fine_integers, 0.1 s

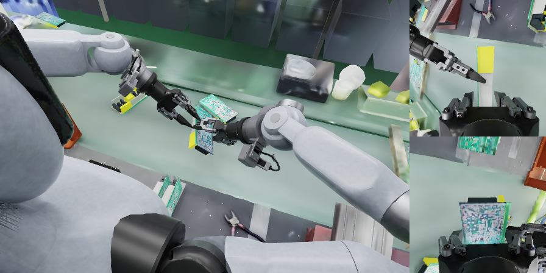R 419 -67 140, 24 75 -62, -24 66 71, 74. L 435 -33 159, 5 -72 -69, -25 66 -71, 39. Camera -60 -243 755, 59 21 -78, 34 -94 0
41927,-6653,13995,-1719,25639,11633,7379,43518,-3322,15940,3841,-28125,12151,3892

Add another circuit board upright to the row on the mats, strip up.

41942,-6663,13995,-1724,25640,11639,3337,43509,-3335,15822,3875,-28061,12143,0
